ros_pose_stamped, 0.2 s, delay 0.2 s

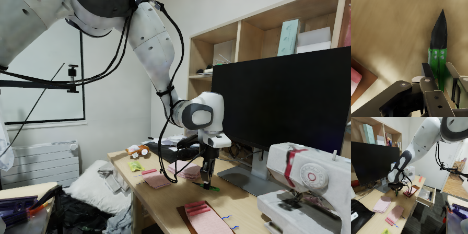R 633 -31 27, 0 -1 -100, 83 55 -1, 17. Camera 206 -477 374, 52 84 -15, 85 -52 3
pose: {position: {x: 0.6329, y: -0.0311, z: 0.0273}, orientation: {x: 0.472, y: 0.882, z: -0.005, w: 0.001}}
gripper: {position: 0.0170}

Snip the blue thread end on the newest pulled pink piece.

pose: {position: {x: 0.6353, y: -0.0310, z: 0.0167}, orientation: {x: 0.475, y: 0.880, z: -0.003, w: -0.001}}
gripper: {position: 0.0000}
